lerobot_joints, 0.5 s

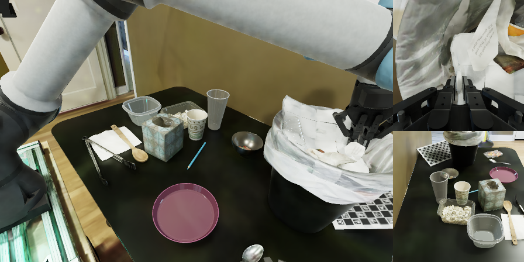R joints -222 -45 60 -114 -94 106, 682 -463 248, 7 -16 -98, -52 84 -17, 10. Camera 133 -492 528, 55 61 -57, 76 -64 5
{"j1.pos": -222.2, "j2.pos": -45.3, "j3.pos": 60.2, "j4.pos": -114.2, "j5.pos": -94.0, "j6.pos": 105.6, "grip.pos": 12}

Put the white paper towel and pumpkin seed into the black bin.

{"j1.pos": -222.4, "j2.pos": -44.9, "j3.pos": 60.3, "j4.pos": -114.2, "j5.pos": -94.1, "j6.pos": 105.6, "grip.pos": 0}
